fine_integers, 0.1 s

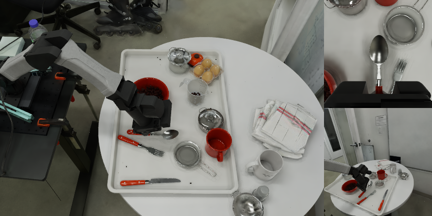R 493 -98 53, 38 0 -92, 1 -100 0, 12. Camera 599 -579 1030, -5 52 -85, 100 9 0
49271,-9836,5275,-30783,-72,-6121,1219

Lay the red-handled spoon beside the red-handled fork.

48979,-9075,3364,-30789,-519,-6128,0
